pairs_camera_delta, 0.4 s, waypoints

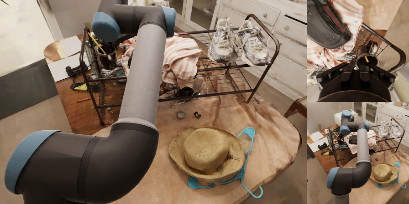R -163 -224 808, -21 39 89, -78 48 -40, 9. Camera 872, 0 -64 -77

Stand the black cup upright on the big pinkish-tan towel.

position x=+0 y=-1 z=-2 grip=-9
